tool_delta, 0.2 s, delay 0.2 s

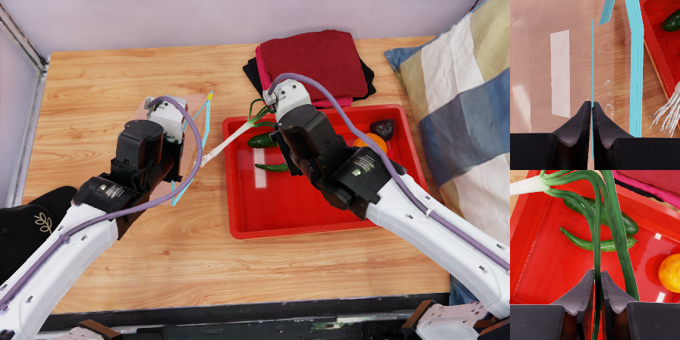R 76 656 340, -23 64 73, 89 -16 43, 5. L -161 706 347, 18 61 77, 96 5 -26, 1. Camera 866, 0 92 40, 100 0 0

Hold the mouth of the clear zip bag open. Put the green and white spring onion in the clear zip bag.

R508480514500500500495 L500500500500500500499
